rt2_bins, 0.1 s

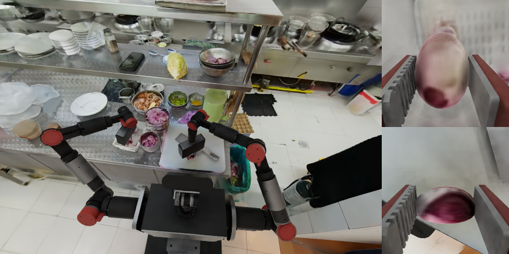R 320 -3 76, -1 -1 -100, 57 -82 0, 38. L 391 395 79, 4 20 -98, 98 -21 0, 33. Camera -120 -6 920, 62 2 -79, 7 -100 3

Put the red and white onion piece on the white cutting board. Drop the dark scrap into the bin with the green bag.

0 129 121 140 128 128 128 134 129 122 143 128 128 128 149
